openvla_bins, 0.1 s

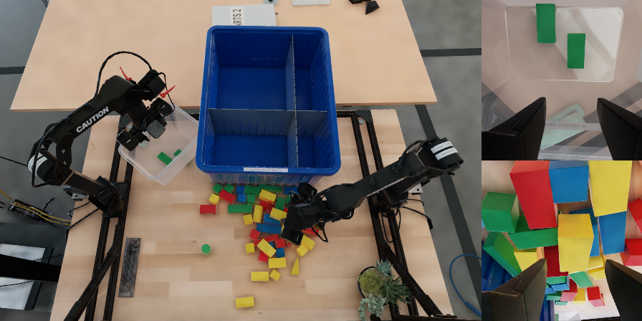R 144 171 973, -46 20 87, -38 84 -39, 42. L -292 -87 995, 4 39 92, -62 73 -28, 39. Camera 1037, -1 -42 -91

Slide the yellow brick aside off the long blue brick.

127 129 130 128 128 128 138 128 128 128 128 128 128 123
